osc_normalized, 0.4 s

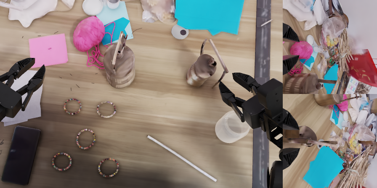R 455 -222 168, 68 51 -53, 64 -76 8, 36. L 427 279 190, 88 -37 -31, -43 -89 -15, 26. Camera 147 -30 974, 29 4 -96, 13 -99 0

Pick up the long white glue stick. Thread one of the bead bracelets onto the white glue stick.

[-0.087, -0.004, 0.015, -0.072, 0.065, 0.032, 0.40, -0.179, -0.181, -0.151, 0.135, 0.020, -0.166, 0.50]
